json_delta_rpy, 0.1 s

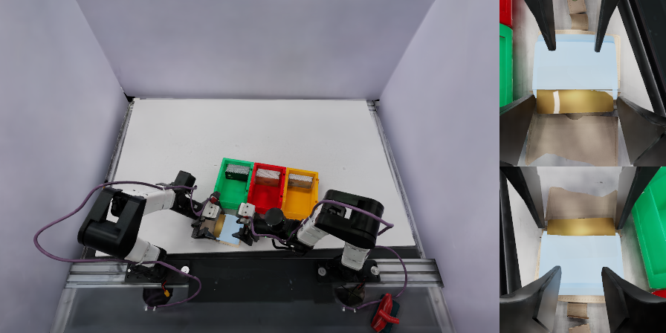R 139 55 33, 24 90 -36, 97 -25 0, 43. L 154 121 30, -21 -83 -52, -97 24 0, 90. Camera -169 17 957, 52 -1 -86, 0 -100 1

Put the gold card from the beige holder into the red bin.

{"right": {"grip": 0.49}, "left": {"grip": 0.98}}
